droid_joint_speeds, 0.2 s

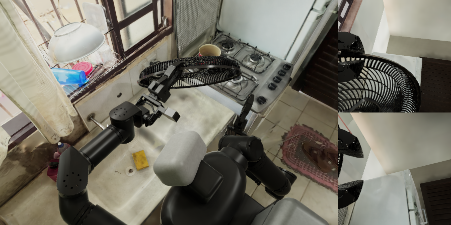R joints 43 -13 -15 -134 -134 -72 69, 117 -584 403, 14 -71 69, 24 -65 -72, 45. L joints -111 12 -103 -98 22 -8 29, 366 -320 642, 3 -94 33, -12 -34 -93, 11. Camera -43 214 1265, 38 -43 -82, -75 -66 0

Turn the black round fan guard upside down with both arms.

[0.00, 0.00, 0.00, 0.00, 0.00, 0.00, 0.00, 0.51, 0.16, -0.04, -0.22, 0.16, -0.42, -0.16, 0.18, 1.00]
